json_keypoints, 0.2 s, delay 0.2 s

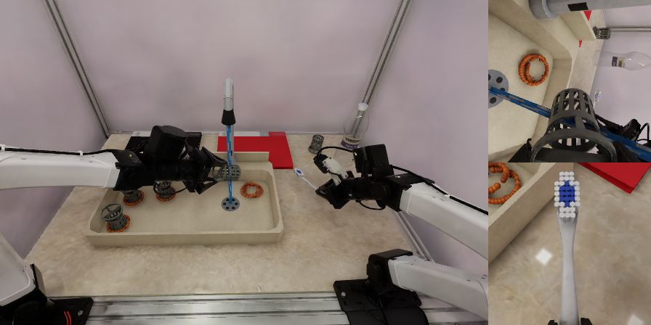R 254 -312 115, 61 37 -70, 57 -82 6, 12. L 286 -8 177, 44 -74 -50, 25 -43 86, 58. Camera -199 -35 638, 75 -7 -66, -7 -100 2
{"right": {"points": [181.0, -356.5, 199.5, 244.7, -299.0, 114.0, 263.1, -325.5, 116.1]}, "left": {"points": [232.8, 81.0, 237.6, 296.1, -24.9, 211.1, 276.2, 9.0, 143.5]}}

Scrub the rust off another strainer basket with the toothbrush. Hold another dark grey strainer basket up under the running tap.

{"right": {"points": [170.3, -362.7, 131.5, 222.5, -307.5, 38.1, 235.2, -322.9, 38.2]}, "left": {"points": [233.0, 81.2, 234.8, 291.0, -15.5, 189.7, 281.3, 1.1, 157.4]}}
